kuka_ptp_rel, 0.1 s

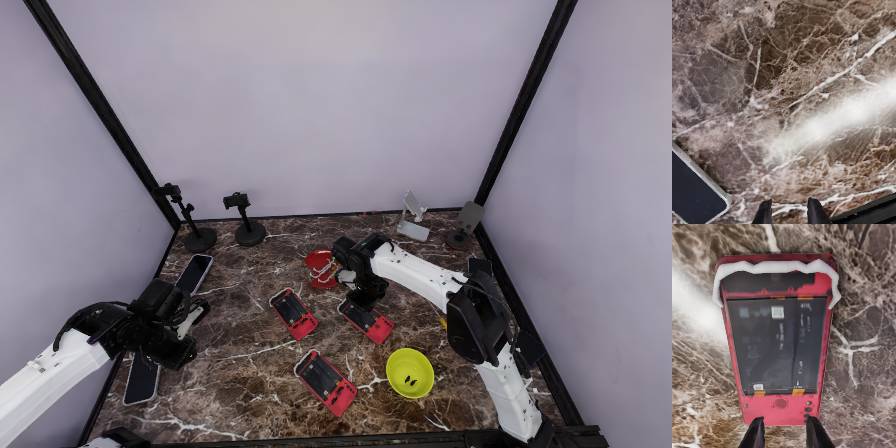R joints 45 130 113 -75 2 -4, 326 -114 69, -1 -3 -100, 71 -71 2, 25. L joints -22 67 55 -68 0 3, 194 317 132, 15 -7 -99, -43 -90 0, 24. Camera -63 -41 826, 68 0 -73, -3 -100 -3

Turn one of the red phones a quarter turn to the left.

R: PTP_REL {A1 -0.04, A2 -0.16, A3 -0.24, A4 0.10, A5 -0.16, A6 0.05}
R: GRIP(24.9)
L: GRIP(24.7)
